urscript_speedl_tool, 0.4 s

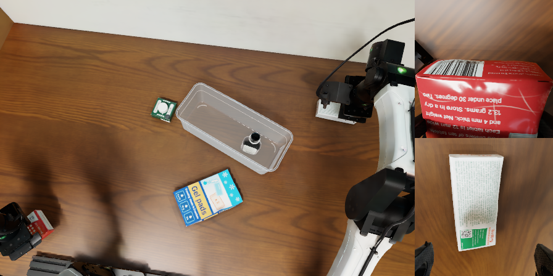R 405 685 344, 17 95 26, 20 -29 94, 74. L -458 732 -4, -5 99 -8, -65 3 76, 60. Camera 777, 1 94 33, 100 -1 0

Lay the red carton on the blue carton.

speedl(in_tool([0.000, 0.000, 0.000, 0.00, 0.00, 0.00]), a=5) # right
rq_move(43) # right
speedl(in_tool([-0.190, -0.047, -0.035, -0.11, -0.03, 1.52]), a=5) # left
rq_move(101) # left
